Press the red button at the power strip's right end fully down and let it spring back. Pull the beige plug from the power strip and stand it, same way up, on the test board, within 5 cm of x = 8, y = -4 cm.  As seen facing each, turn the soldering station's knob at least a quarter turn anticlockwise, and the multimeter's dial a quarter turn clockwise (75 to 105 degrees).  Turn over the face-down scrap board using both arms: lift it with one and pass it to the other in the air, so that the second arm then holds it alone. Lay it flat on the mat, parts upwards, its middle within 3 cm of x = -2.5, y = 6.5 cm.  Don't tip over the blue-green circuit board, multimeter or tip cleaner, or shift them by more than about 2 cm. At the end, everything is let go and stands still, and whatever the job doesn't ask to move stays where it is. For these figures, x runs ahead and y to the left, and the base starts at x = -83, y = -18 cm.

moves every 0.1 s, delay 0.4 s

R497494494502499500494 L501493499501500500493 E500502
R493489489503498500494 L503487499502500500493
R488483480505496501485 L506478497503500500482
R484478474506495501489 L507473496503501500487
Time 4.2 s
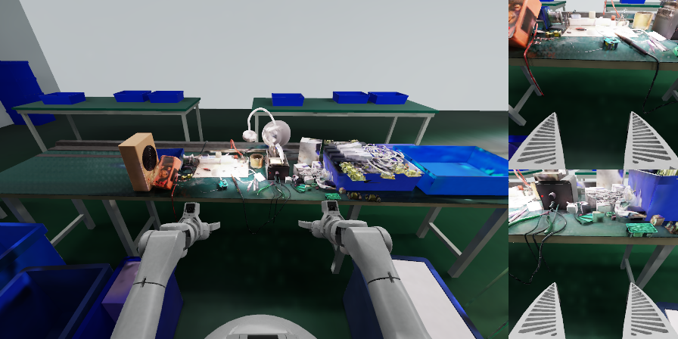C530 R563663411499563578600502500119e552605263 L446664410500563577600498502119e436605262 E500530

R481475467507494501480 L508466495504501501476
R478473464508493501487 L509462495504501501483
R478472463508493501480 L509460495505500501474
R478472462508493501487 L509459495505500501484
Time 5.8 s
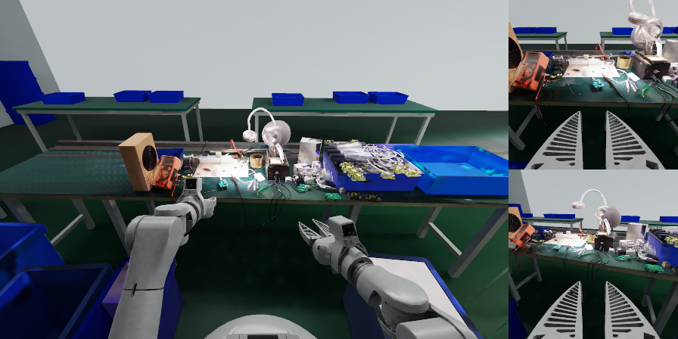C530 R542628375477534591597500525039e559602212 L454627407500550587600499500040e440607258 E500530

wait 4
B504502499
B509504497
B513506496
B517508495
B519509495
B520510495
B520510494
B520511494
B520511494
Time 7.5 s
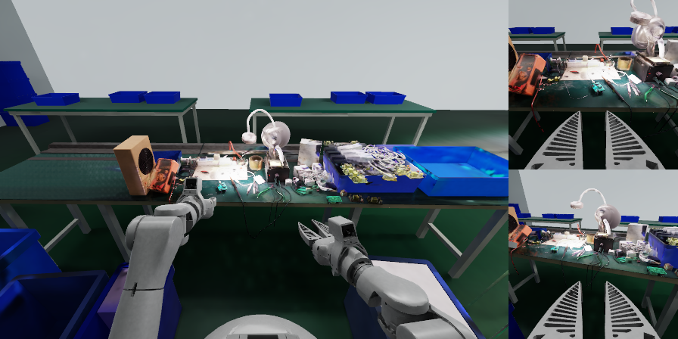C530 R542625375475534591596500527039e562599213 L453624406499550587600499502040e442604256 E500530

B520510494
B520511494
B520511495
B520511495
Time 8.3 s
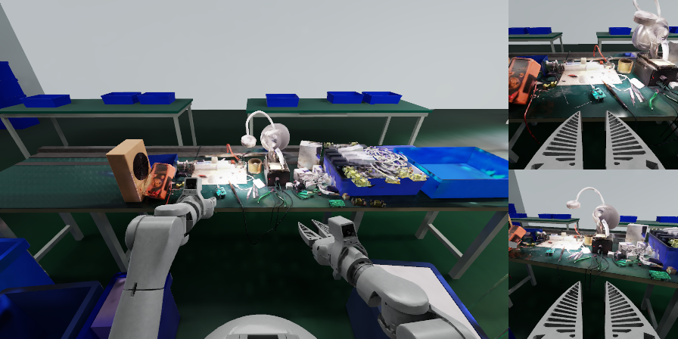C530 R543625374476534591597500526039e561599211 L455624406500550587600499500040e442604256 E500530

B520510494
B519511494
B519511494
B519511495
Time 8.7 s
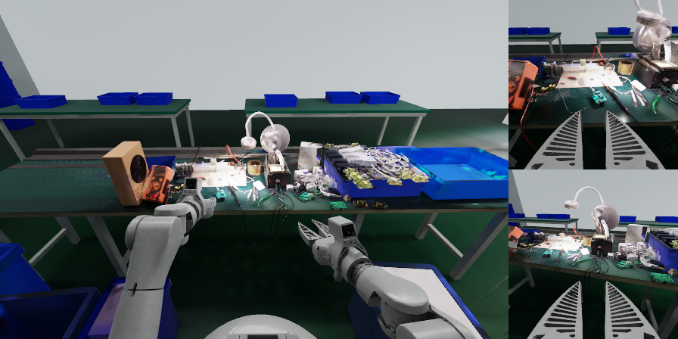C530 R542626377477534591597500524039e558600214 L455626410501550587600499499040e439605260 E500530

B520510495
B520510494
B520510494
B520510494
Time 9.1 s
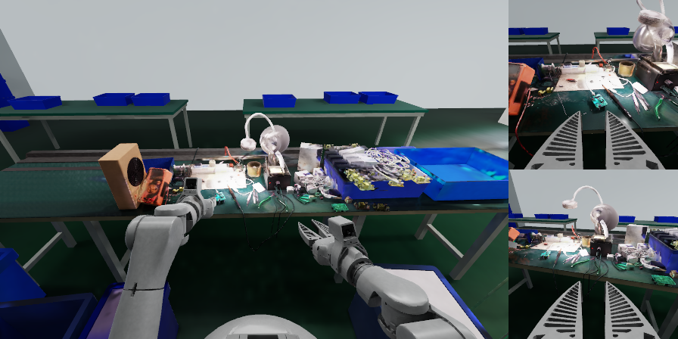C531 R543626376476534591597500526039e562600213 L455626408500550587600499501040e442605258 E500530

B520511494
B520511495
B520511495
B520511494
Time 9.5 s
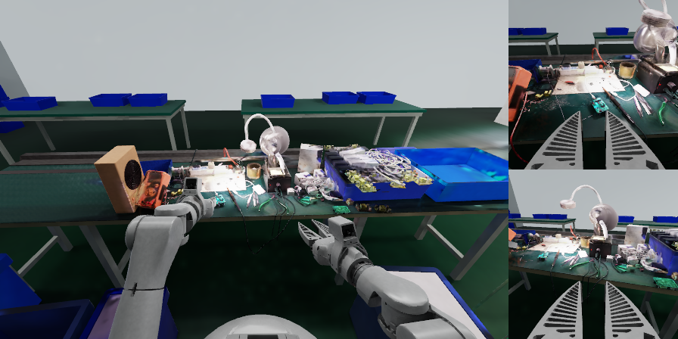C531 R540629378476534591597500525039e559603216 L453628410500550587600499500040e439608260 E500530

B520510494
B520510494
B520510494
B520510495
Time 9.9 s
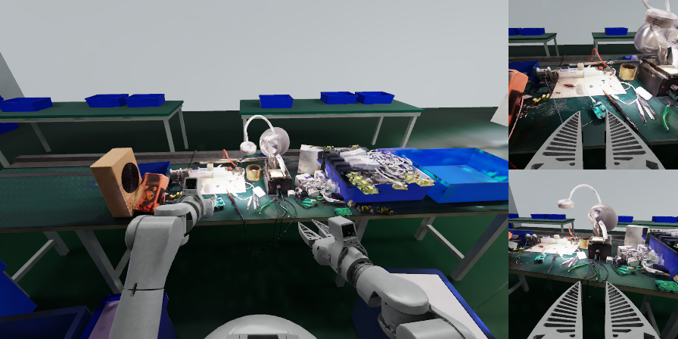C530 R542626376476534591597500525039e560599213 L454625408500550587600499500040e441605258 E500530

B519511495
B519511494
B519511494
B520511494
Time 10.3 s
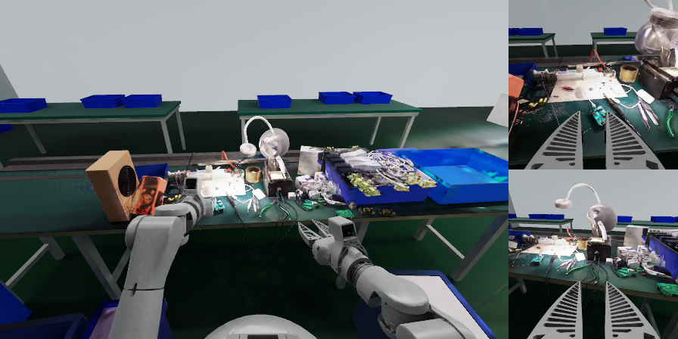C531 R542627374476534591597500526039e561600212 L454626406500550587600499501040e441605257 E500530

B520510494
B520510494
B520510494
B520511495
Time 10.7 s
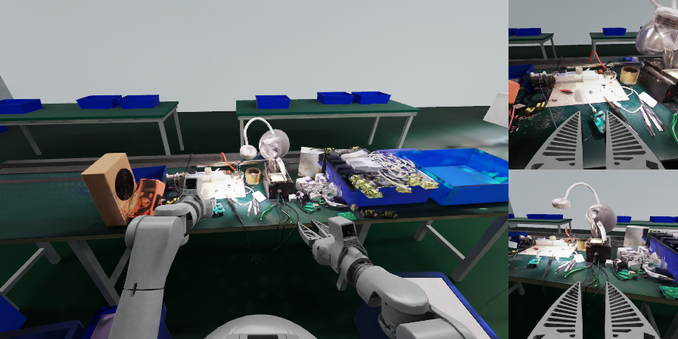C530 R543624374477534591597500525039e560598211 L456624407501550587600499500040e441603257 E500530

B520511495
B520511495
B519511494
B519510494
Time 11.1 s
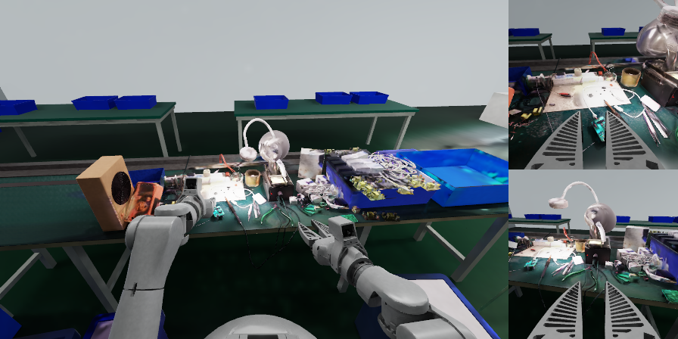C531 R544626373475534591597500526039e564600210 L456626404499550587600499501040e444605254 E500530

B519510494
B520510494
B520510494
B520511494
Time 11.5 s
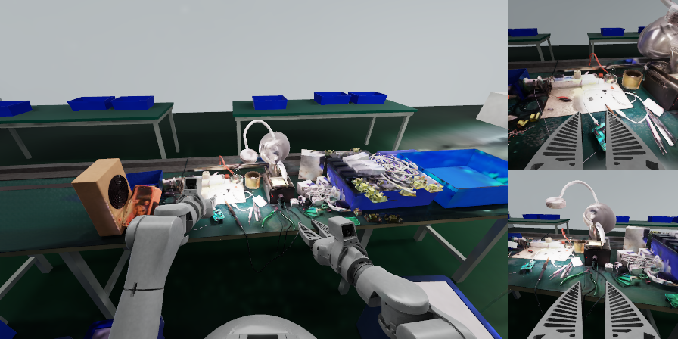C530 R540627375476534591597500525039e558601212 L452627407500550587600499500040e438606258 E500530

B520511495
B520511495
B519511494
B519511494
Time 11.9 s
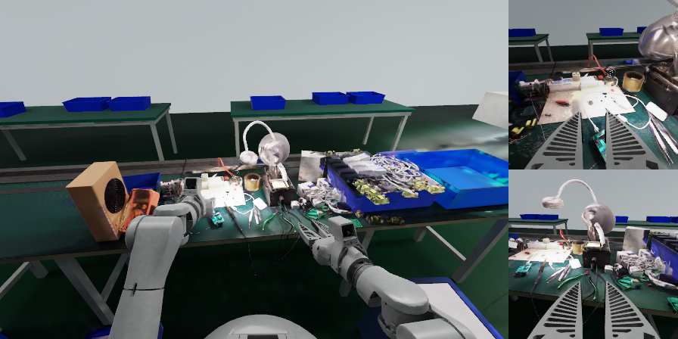C530 R543626375476534591597500526039e562600212 L455625406500550587600499501040e442605257 E500530

B519510494
B519510494
B520510495
B520511495
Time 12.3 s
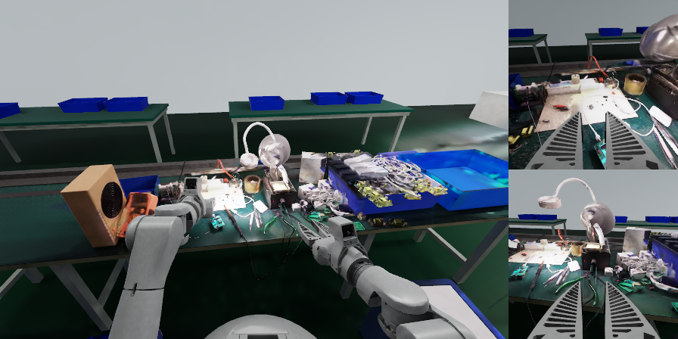C530 R542624377476534591597500525039e561598214 L455624408500550587600499500040e441603259 E500530

B520511494
B520511494
B520511494
B520510494
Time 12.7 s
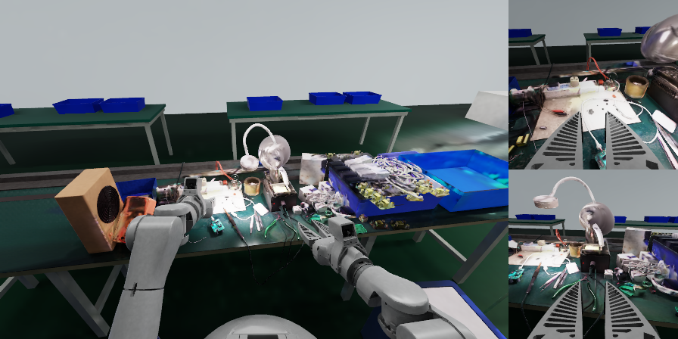C530 R545625375476534591597500525039e563599212 L457625407500550587600499500040e443604257 E500530

B519510494
B519510494
B519511495
B519511495
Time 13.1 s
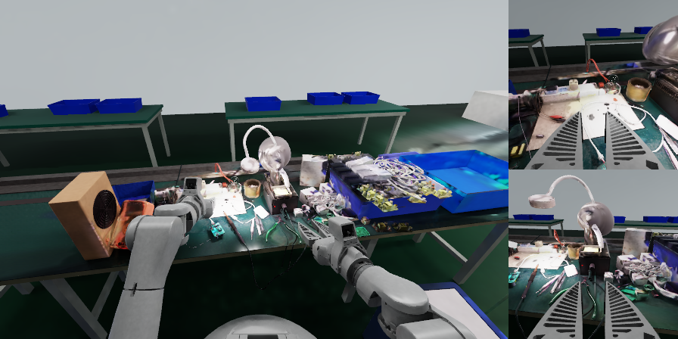C530 R545623374476534591597500525039e563596211 L457622406500550587600499500040e443601256 E500530

B520511494
B520511494
B520511494
B520511494
